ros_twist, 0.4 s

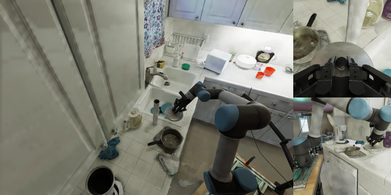R 604 -91 149, 19 68 -71, 96 -27 0, 22. Camera 156 572 1096, 54 -44 -72, -63 -77 0

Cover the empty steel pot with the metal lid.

twist: {linear: {x: -0.203, y: 0.052, z: 0.028}, angular: {x: -0.02, y: -0.01, z: 0.13}}
gripper: {position: 0.000}
